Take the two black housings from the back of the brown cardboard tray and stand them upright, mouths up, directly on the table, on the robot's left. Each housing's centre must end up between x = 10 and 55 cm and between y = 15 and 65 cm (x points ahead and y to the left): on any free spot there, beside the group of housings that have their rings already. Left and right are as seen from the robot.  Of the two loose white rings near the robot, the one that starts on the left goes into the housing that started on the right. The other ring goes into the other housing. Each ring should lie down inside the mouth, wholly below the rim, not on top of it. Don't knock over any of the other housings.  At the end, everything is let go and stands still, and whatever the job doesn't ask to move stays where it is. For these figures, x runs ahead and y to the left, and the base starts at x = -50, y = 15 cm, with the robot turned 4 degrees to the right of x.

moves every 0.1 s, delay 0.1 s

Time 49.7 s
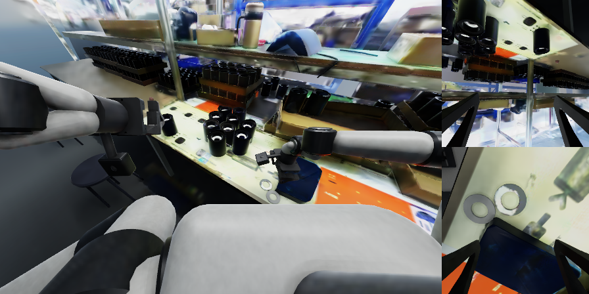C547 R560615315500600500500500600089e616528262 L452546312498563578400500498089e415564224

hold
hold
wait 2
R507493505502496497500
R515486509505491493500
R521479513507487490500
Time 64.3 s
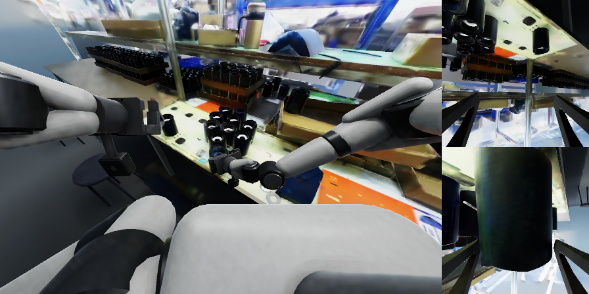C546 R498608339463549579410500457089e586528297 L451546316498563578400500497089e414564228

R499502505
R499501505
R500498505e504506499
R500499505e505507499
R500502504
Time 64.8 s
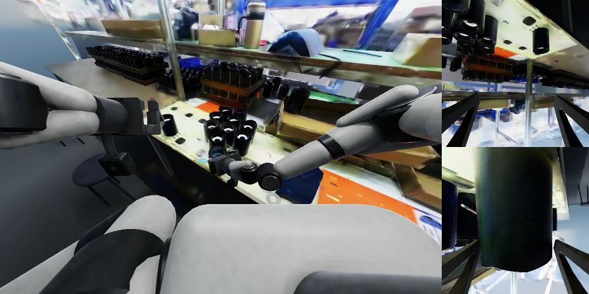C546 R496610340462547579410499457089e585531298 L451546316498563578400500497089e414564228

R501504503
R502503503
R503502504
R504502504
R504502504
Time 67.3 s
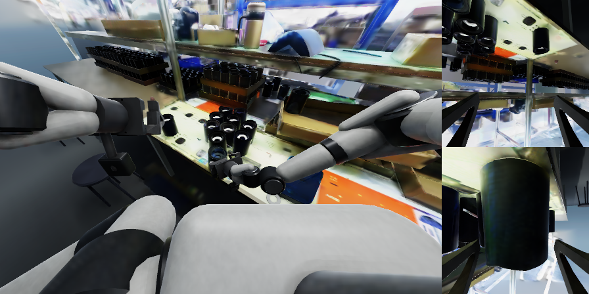C546 R499611334461549578410500455090e589530295 L451546316498563578400500497089e414564228

R527492486492502496500e524480478
R533496491488501494460e527476473
R533497494486501493460
R533495496486501493460
R531493496486500494460
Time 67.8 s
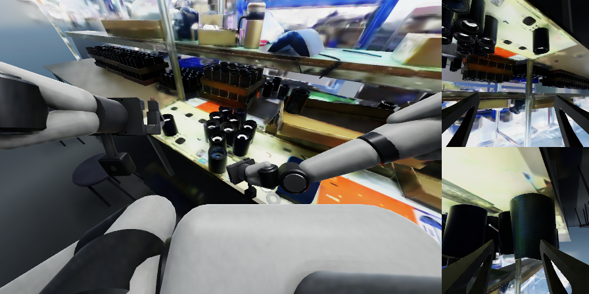C546 R515612327470570565410501457039e598519285 L451546316498563578400500497089e414564228

R531495495486500494461
R531494496486501493476
R530495495486500493500
R531495496487500493500
R533497498487501493500
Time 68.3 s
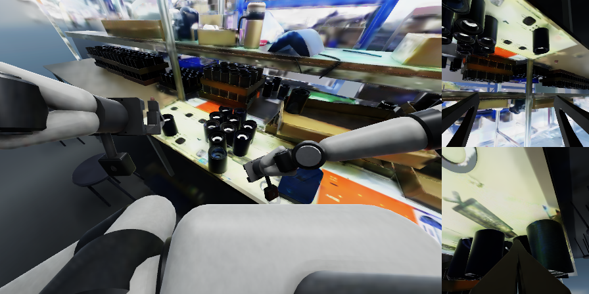C546 R531612321480589541410500456000e601509276 L451546316498563578400500497089e414564228

R532496497486501493500
R531497497486500493500
R528498497487500494500
R517498500492500496500
R510502499493500497500
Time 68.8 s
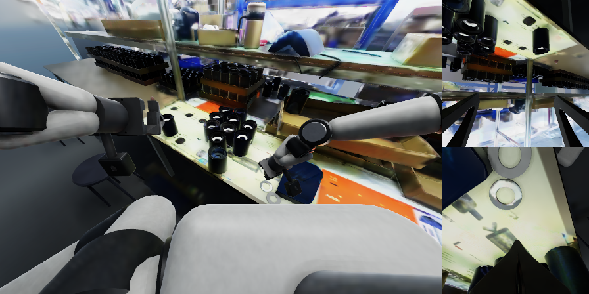C546 R547613318492598518409501458000e600505274 L451546316498563578400500497089e414564228

R508505497492500497500
R507507498493499496500
R504506498494499497500
R502506498496499498500
R501505500497499499500
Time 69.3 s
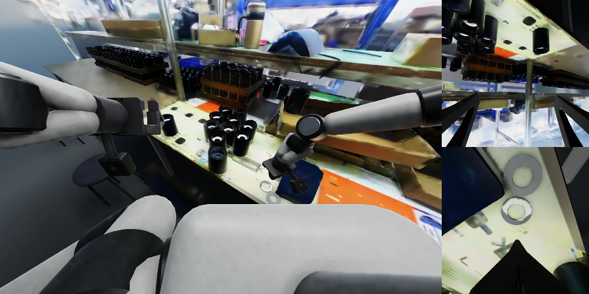C546 R551616317498600506409501458000e599506277 L451546316498563578400500497089e414564228

R499504499497499499500
R498504500498500499500
R498504500498500499500
R500504501498499499500
R500503501498499499500
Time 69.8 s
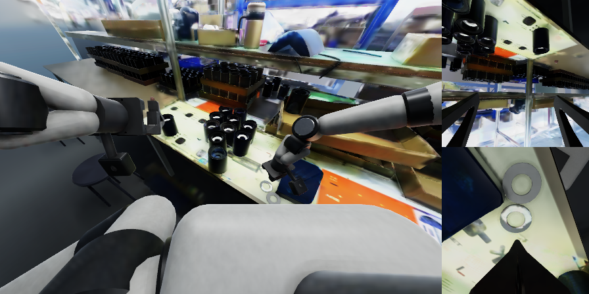C546 R552618315500600500409500458000e598508279 L451546316498563578400500497089e414564228

R499501502
R498499503
R499499503
R499499503
R499499502
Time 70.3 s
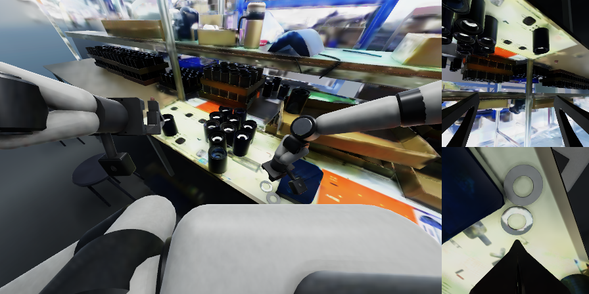C546 R552619315500600499410500457000e597508281 L451546316498563578400500497089e414564228

hold
hold
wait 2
R500511500
R500521500
R501527498
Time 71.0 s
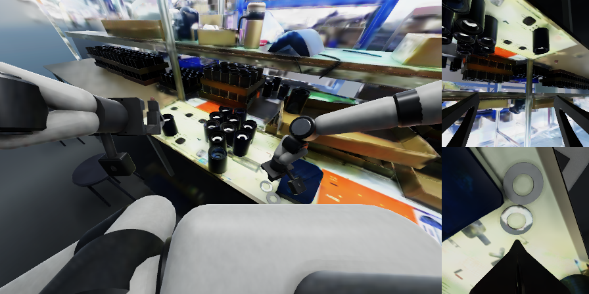C546 R551622316500600500410500457000e597510282 L451546316498563578400500497089e414564228

R501524497500500500500
R502520496
R502514496
R502512497
R502511498
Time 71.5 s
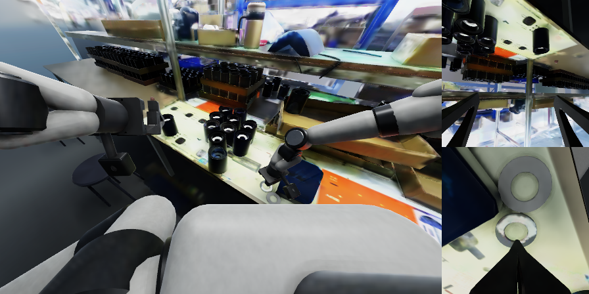C546 R551629317500600501410500457000e596515285 L451546316498563578400500497089e414564228

R502511497
R502510497
R503508497
R503508497
R503508498
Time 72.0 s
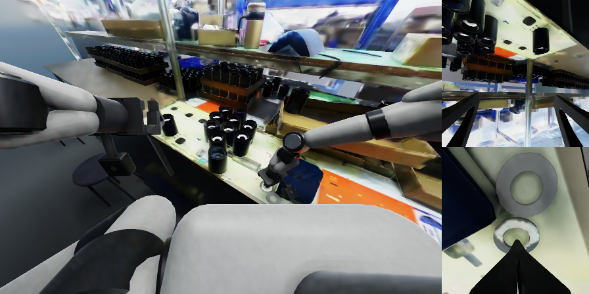C546 R551633316500600501410500457000e596517287 L451546316498563578400500497089e414564228

R502508498
R502506497
R502504497
R502503497
R502503497
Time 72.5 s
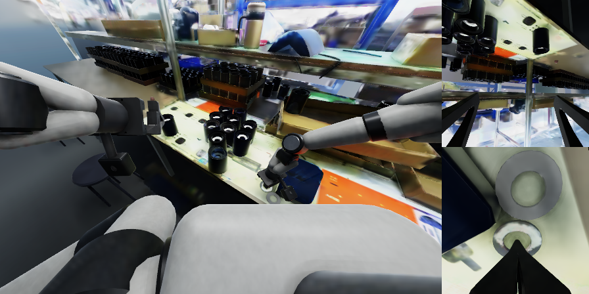C546 R551634316500600501410500457000e596518287 L451546316498563578400500497089e414564228

R502503497
R502502497
R502502498
R502502498
R502502498
R502502498
R502502498
R502502498
R502502498
R502502498
R502502498
R502502498
R502501498
R502500498
R502500498500500499528
R502500498500500499528
R502501498500500500522
R502501498500500500509
R502500498500500499509
R502500499500500499509
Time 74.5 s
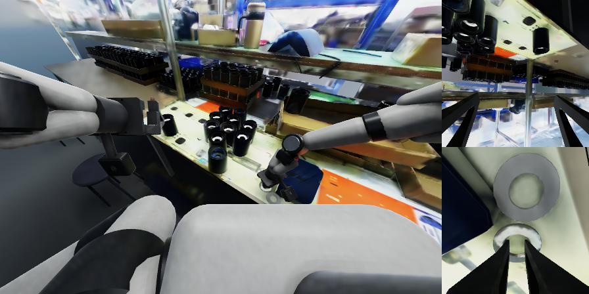C546 R551634316500600501410500457018e596517286 L451546316498563578400500497089e414564228

R501489499500500500509
R501478499500500500509
R499462500500500500509
R499451504501501500509
R498445505501501500509
R496443508503500500509
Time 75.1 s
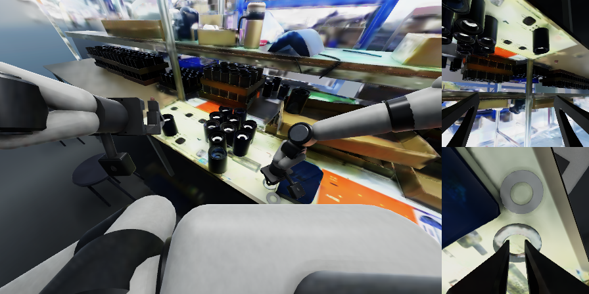C546 R551618314500600498410500457018e596508281 L451546316498563578400500497089e414564228

R490447511504500501509
R483451512505500502509
R477462515506500502509
R474471515507500503509
R472481516507499503509
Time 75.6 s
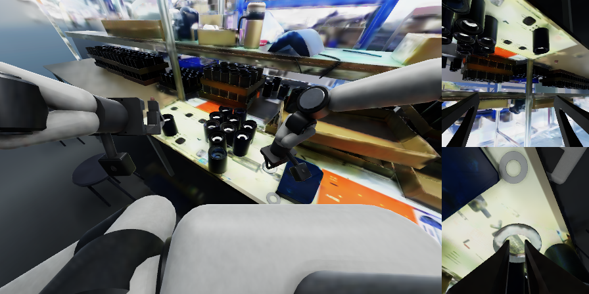C546 R545598320498600506409500459018e595498274 L451546316498563578400500497089e414564228

R467486516507499503509
R464490517508499503509
R464492517508499504509
R464495516507499504509
R464495516507499503509
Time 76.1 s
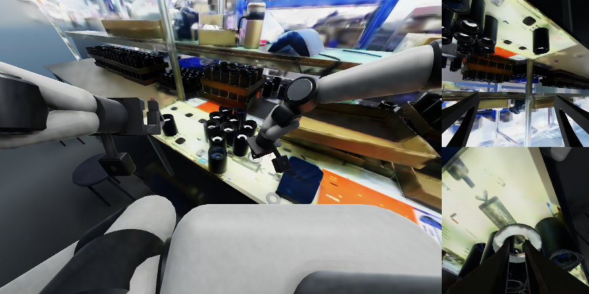C546 R529594328492598519409501458018e591498278 L451546316498563578400500497089e414564228

R464497515507499503509
R464497516507499504509
R464497516507499504509e491510517
R466497518508500503509
R466497518508500503509
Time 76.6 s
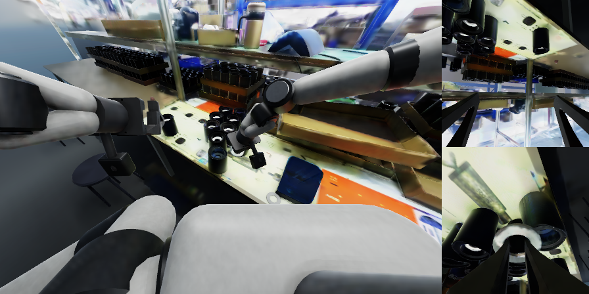C546 R512593336486594531409501458018e585500286 L451546316498563578400500497089e414564228

R468497516507499503509
R477496511505499503509
R481497509504500502509
R482497510504500502509
R480496510504500502509
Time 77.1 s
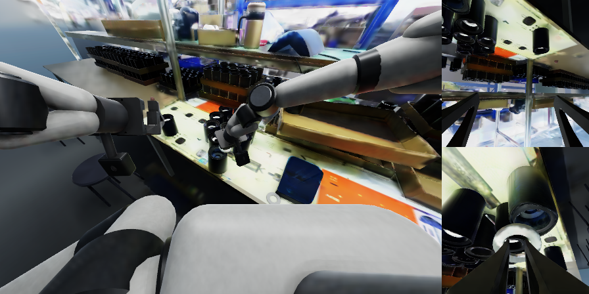C546 R502593341483591538410501457018e581503291 L451546316498563578400500497089e414564228

R484496508503500502509
R489497506502500501509
R491500505502500501509
R493502505502500501509
R494503503501500501509
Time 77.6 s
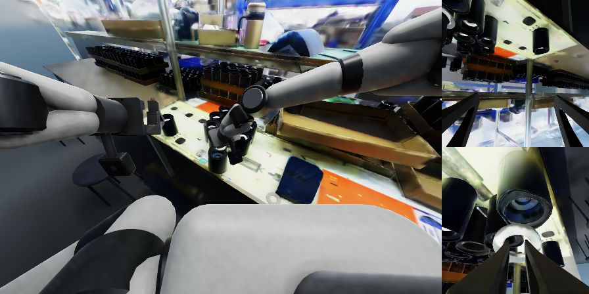C546 R497594343481589541410500457018e578505294 L451546316498563578400500497089e414564228

R495503503501500501509
R495502503501500501509
R495503503501500500509
R495503503501500500509
R497502501501500500509
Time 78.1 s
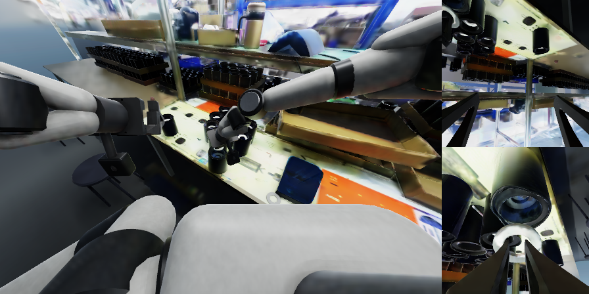C546 R495595344480588542410500457018e577506295 L451546316498563578400500497089e414564228

R499501501500500500509
R499500501500500500509
R499499501500500500509
R498499500500500500509
R498498501501500500509
R498498501501500500509
R499499500500500500509
R499500500500500500509
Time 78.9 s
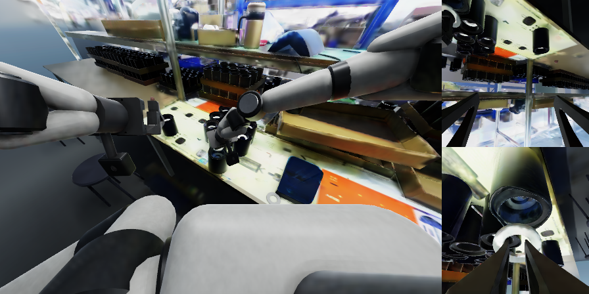C546 R495596344480588543410501457018e577507296 L451546316498563578400500497089e414564228

R500500500500500500509
R499507497500500500509
R498514496500500500509
R498512496500500500509
R499513495499500500509
R499511497500500500509
R499510495499500500509
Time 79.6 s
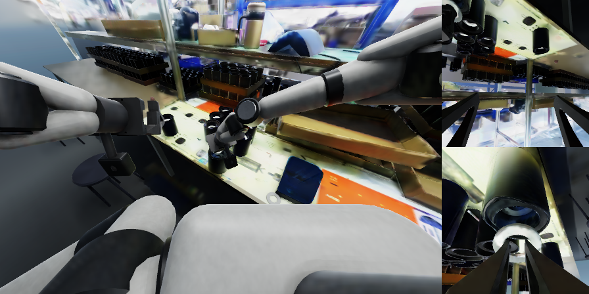C546 R494601343480588543410500457018e576510297 L451546316498563578400500497089e414564228

R501509496500500500509
R500507498500500500509
R501509498500500500509
R500506497500500500509
R501506498499500500509
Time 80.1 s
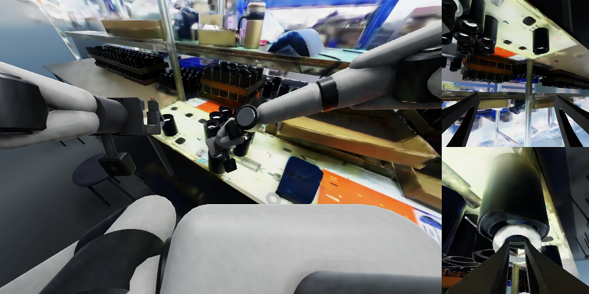C546 R494604342480588543409500458018e576512298 L451546316498563578400500497089e414564228

R501506499499500500509
R500507498500499500509
R500507498500499500509
R500506498499500500509
R499503499499500500509
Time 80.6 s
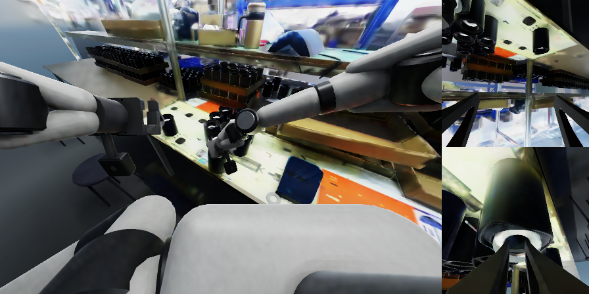C546 R495606342480588543410501457018e576513299 L451546316498563578400500497089e414564228

R500501499500500500509
R500501499500500501509
R500501499500500501509
R500501500500500500509
R500501499500500500509
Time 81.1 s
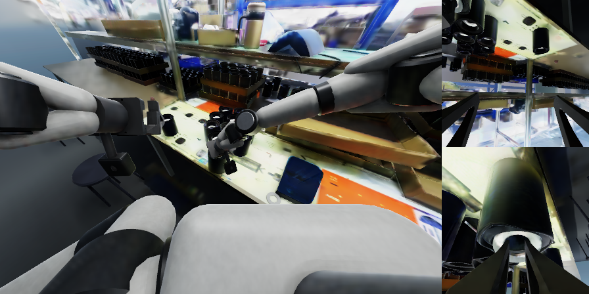C546 R495606342480588543409501458018e575513299 L451546316498563578400500497089e414564228

R500502499495499498509
R500504500491500496509
R498504502487500495509
R494503501487500495509
R496503500492500497509
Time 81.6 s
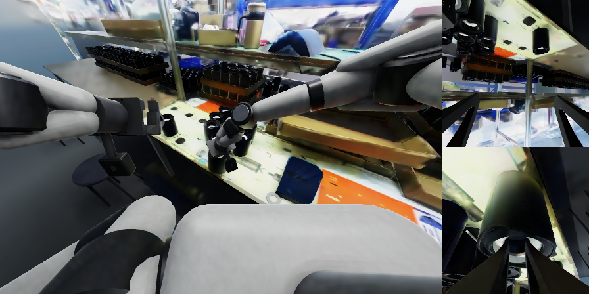C546 R496609342487595529409500458018e571514301 L451546316498563578400500497089e414564228

R497504499493500497509
R498504500490500496509
R497502502491500496509
R497503501492500496509
R497503500491500496509
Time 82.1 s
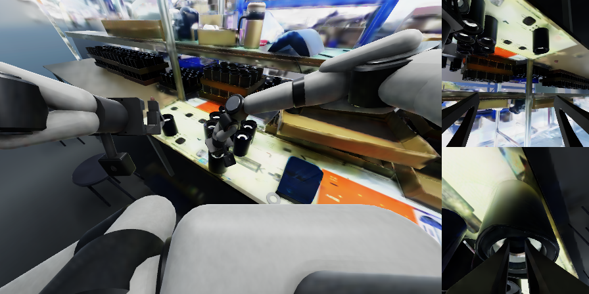C546 R495611342494599515410501457018e566517304 L451546316498563578400500497089e414564228

R497501501495500498496
R497500500
R498499500
R498499500
hold
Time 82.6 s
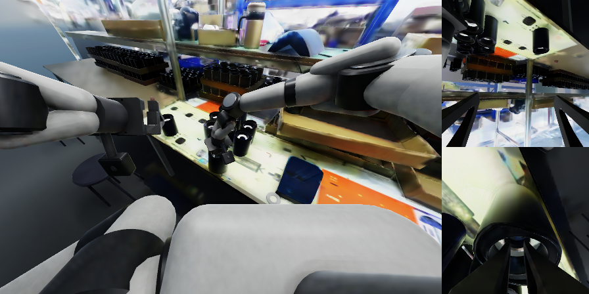C546 R495612343496599510409501458016e563518305 L451546316498563578400500497089e414564228

R499499500
R499499500
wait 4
R500488500
R500477500
R502461501
R507452504502501500500
R520457508506505500500
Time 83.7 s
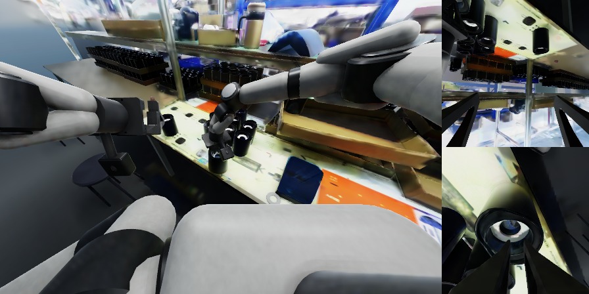C546 R494599342495599509410500457016e565512302 L451546316497563578400500497089e414564228

R529467509509507500500
R536478511510509500540
R540487510509509499540
R539490508509509499540
R537489509510509500539
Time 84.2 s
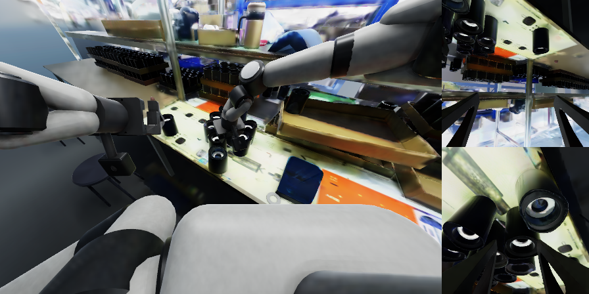C546 R509588346498597525405506470060e575502292 L451546316498563578400500497089e414564228

R537488509510508500527
R537489509509508501512
R536489508509508501500e524494477
R535488508510509501500
R536489508510509501500
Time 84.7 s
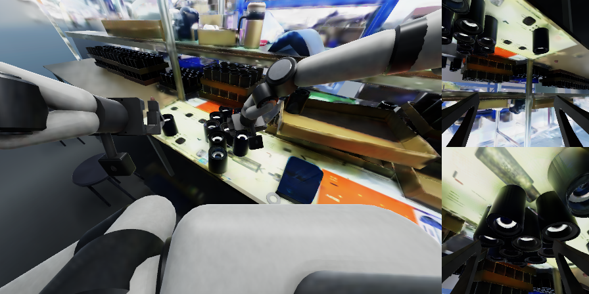C546 R525583351502591541402509485087e586497282 L451546316498563578400500497089e414564228

R537489508509508500500
R537489508509508500500
R535488507510508501500
R535489506510508501500
R534489507510508501500
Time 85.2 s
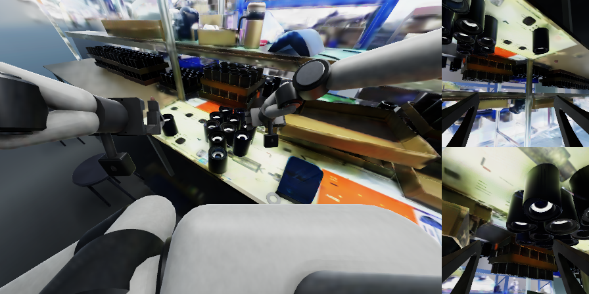C546 R544578355510583555401511502087e594495272 L451546316498563578400500497089e414564228

R534488507510508501500
R534489506509508502500
R534489506509508502500
R534489507510507501500
R533490507510507501500
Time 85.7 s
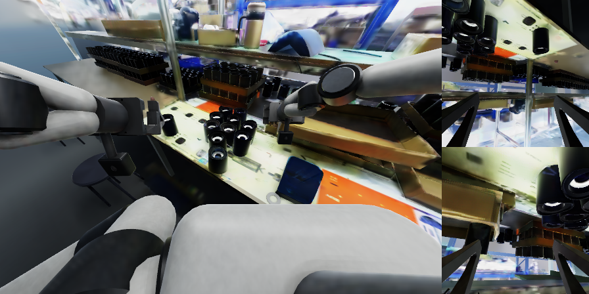C546 R561572360519572567402509518087e599495263 L451546316498563578400500497089e414564228

R533490508509507501500
R532491510508507501500
R532491513508506501500
R533493517508506501500
R533494519507506501500
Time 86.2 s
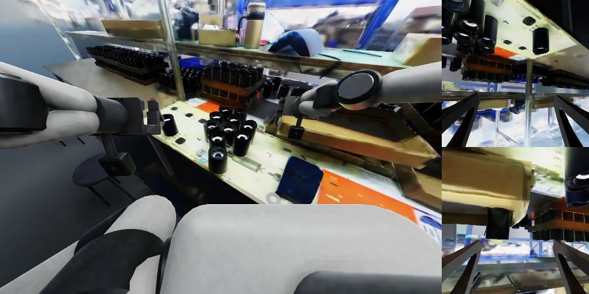C546 R575566366526561574405504530087e601496259 L451546316498563578400500497089e414564228

R529499521505504501500
R525498524505503501500
R522498528504502500500
R516499530503501500500
R513502531
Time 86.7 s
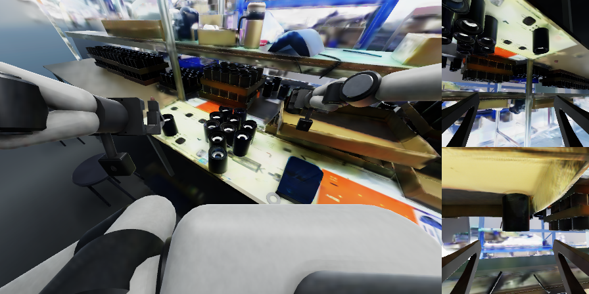C546 R590565378533556576408501539087e602499264 L451546316498563578400500497089e414564228

R511504530
R505504519
R502504516e501508512
R504502517e500509512
R506502517
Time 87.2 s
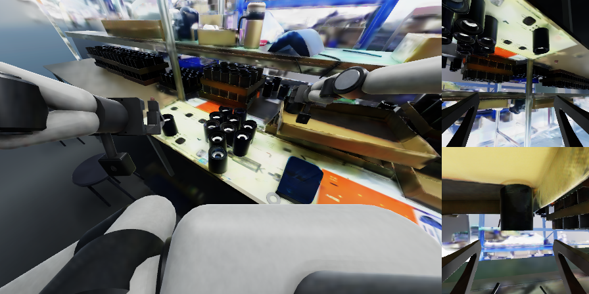C546 R594565390532555577408501538087e600502272 L451546316497563578400500497089e414564228

R505505512
R500503508
R499501507
R500500508
R501501508
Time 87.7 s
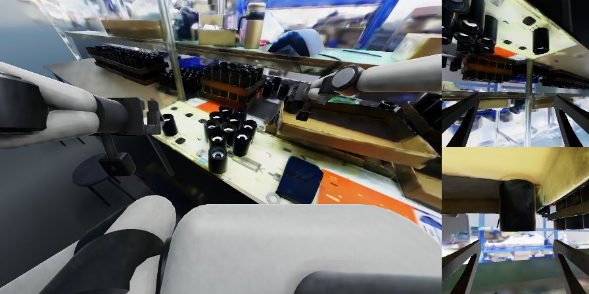C546 R597566394533556576408501539087e599504276 L451546316498563578400500497089e414564228

R499501507
R500501506
R500500506
R500501506
R499501504
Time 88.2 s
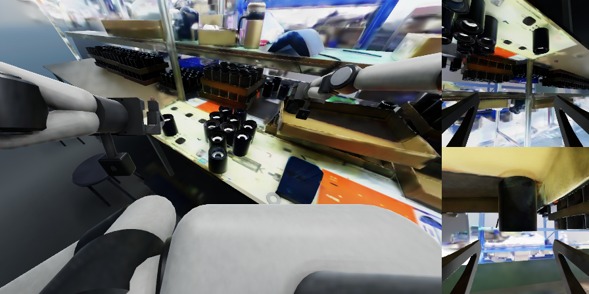C546 R598566397533556576408501539087e599505278 L451546316498563578400500497089e414564228

R498501502
R498500501
R498499501
hold
hold
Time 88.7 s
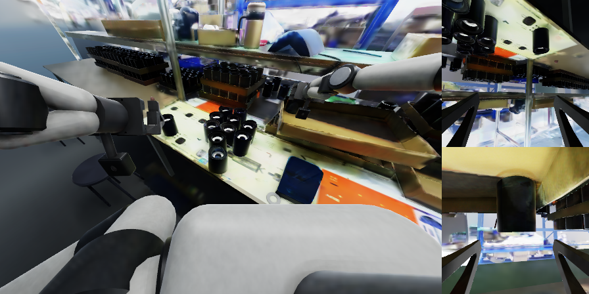C546 R598566397532556576407501538087e598506279 L451546316498563578400500497089e414564228

hold
R504504511502500500500
R509508520504500499500
R511516526504500498500
R510519528504500498500
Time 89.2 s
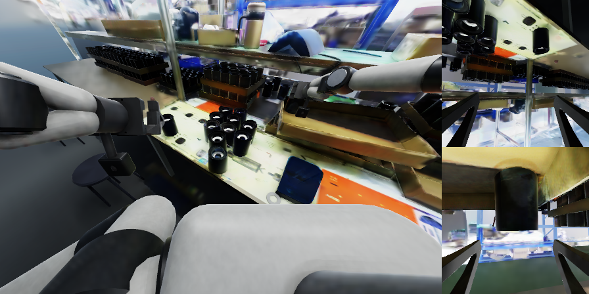C546 R601568404533552579407501538087e597509283 L451546316498563578400500497089e414564228

R504513518
R502511515502499500500
R506509517
R507507518503500500500
R504510513
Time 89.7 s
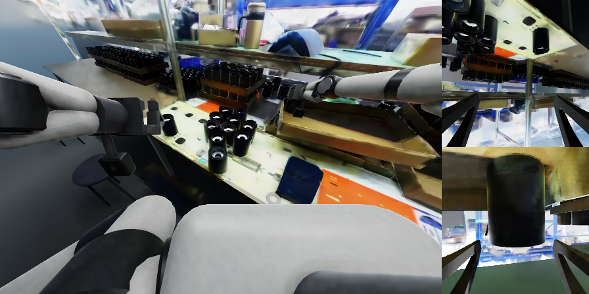C546 R605572414533547582407500538087e593516291 L451546316498563578400500497089e414564228

R502510511
R502505510
R501504507
R500505505
R501505505
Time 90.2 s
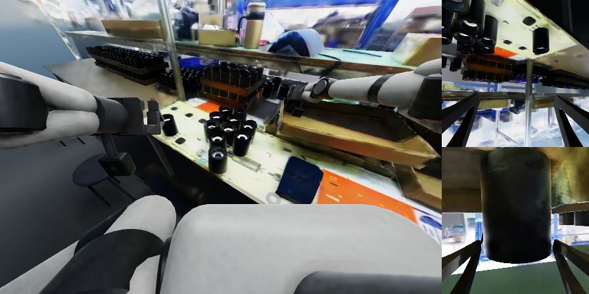C546 R606574418533547582407500537087e590520295 L451546316498563578400500497089e414564228

R501503505
R501503505
R501504504
R501504503
R500505501
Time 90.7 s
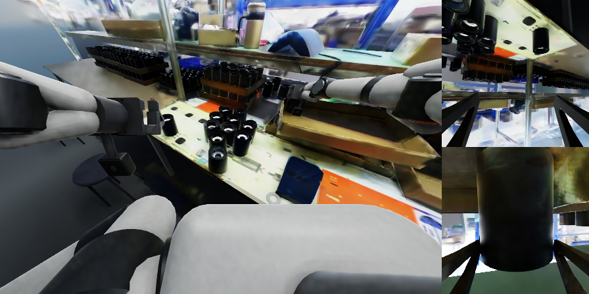C546 R607574421533546582407499537087e587522298 L451546316498563578400500497089e414564228

R499505499
R499505499500500499460
R500505499500500499460
R502504499499501500460
R501503498499501500460
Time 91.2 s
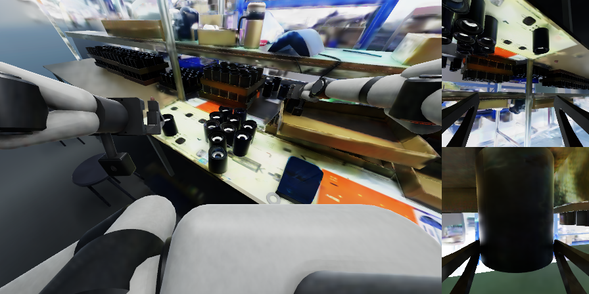C546 R607574421533546582407499538087e587522298 L451546316498563578400500497089e414564228

R499503499500500500460
R501502499
R499502499
R499502499
hold
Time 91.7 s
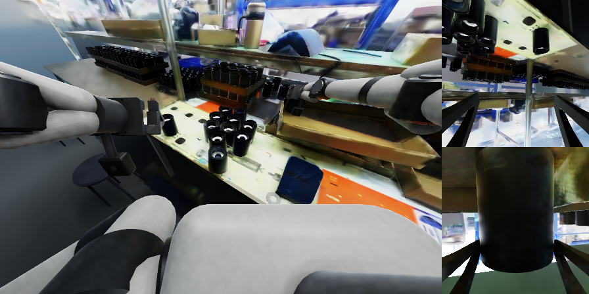C546 R607574421533546583407499537087e588522297 L451546316498563578400500497089e414564228

hold
hold
R498495494
R495488487
R491482479
R492477474
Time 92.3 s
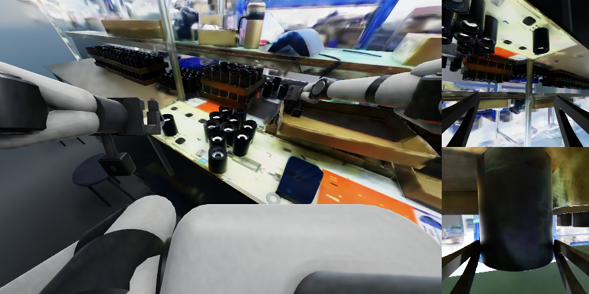C546 R603575416531548582407500536087e591518293 L451546316498563578400500497089e414564228

R493475471
R496472471502502499490
R497467474503502499490
R495465475504502499490
R495466474504502499490
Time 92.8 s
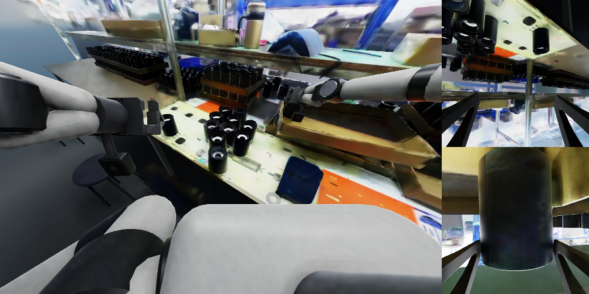C546 R596570400531550581406501535086e598508280 L451546316498563578400500497089e414564228

R494468474504501499490
R495467474504501499490
R494466474504502500490
R491468475504501500490
R489470476504500499490
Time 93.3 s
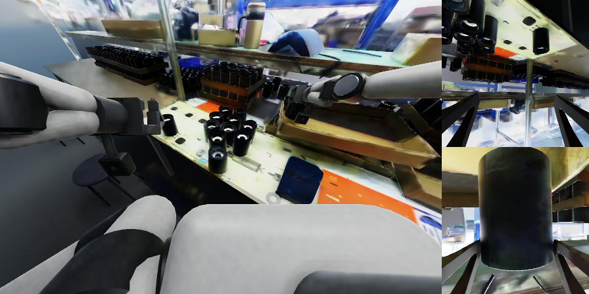C546 R590562385530550581406500534086e602501267 L451546316498563578400500497089e414564228

R485474477504498499490
R482476478504496499490
R479480480504494500490
R474482482504493500490
R472484483503492499490
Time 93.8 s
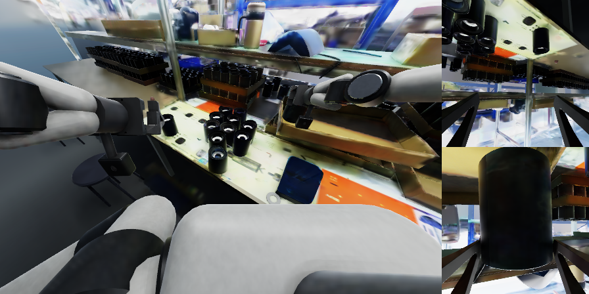C546 R579558372523550583404500527086e603497256 L451546316498563578400500497089e414564228

R473485484504492499490
R474485484504491499490
R472487483503491500490
R472486484504491500490
R471486484504491500490
